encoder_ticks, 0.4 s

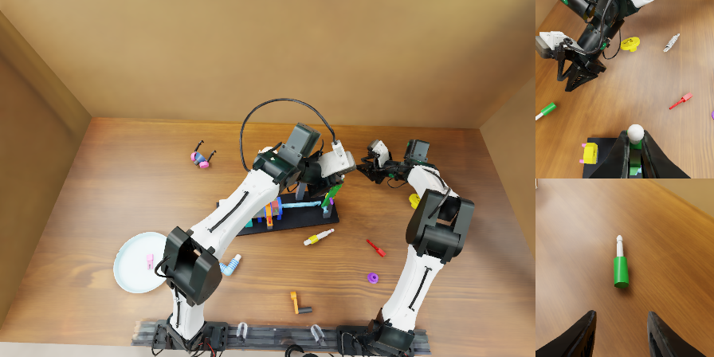R joints -17 136 100 -25 -49 -55, 547 -281 58, 52 64 -56, 77 -63 -1, 37. L joints -35 113 107 -39 35 32, 367 -136 259, 13 -81 -58, -99 -16 0, 10. Camera 12 40 895, 49 1 -87, 3 -100 0
1854,3599,3184,1768,1486,1424,37,1655,3336,3261,1605,2442,2409,10

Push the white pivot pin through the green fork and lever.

1853,3634,3192,1812,1435,1418,38,1655,3336,3261,1605,2442,2409,0
